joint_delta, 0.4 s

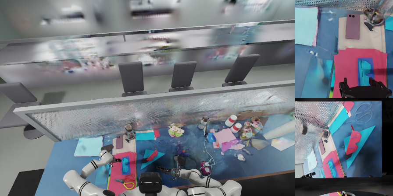R joints 3 70 -138 -123 -124 -27 248, 222 -87 158, 30 64 -71, -29 -64 -71, 65. L joints -29 -64 125 105 114 74 -239, 307 303 142, 14 0 -99, 14 -99 2, 65. Camera -44 3 1375, 67 -1 -74, -4 -100 -3

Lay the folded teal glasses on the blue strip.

R500500500500500500500501 L502503498498497499504501
